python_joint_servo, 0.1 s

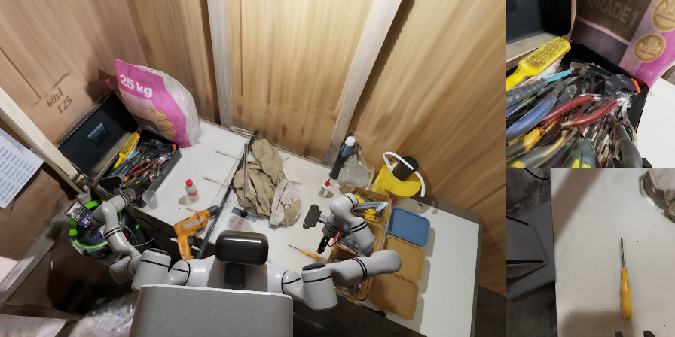R joints 24 72 -94 -106 -101 -115 148, 209 -317 134, -16 5 -99, 91 -37 -17, 27. L joints -10 -100 44 75 123 72 -153, 443 469 129, 77 -11 -63, 11 -94 31, 24. Camera -180 -49 1373, 51 3 -86, 8 -100 2
right.servo_j([0.414, 1.255, -1.636, -1.842, -1.766, -2.008, 2.580])
right.gripper.move(0.027)
left.servo_j([-0.177, -1.750, 0.761, 1.302, 2.148, 1.250, -2.677])
left.gripper.move(0.024)

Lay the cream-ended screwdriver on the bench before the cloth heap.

left.servo_j([-0.162, -1.767, 0.760, 1.336, 2.160, 1.250, -2.698])
left.gripper.move(0.000)
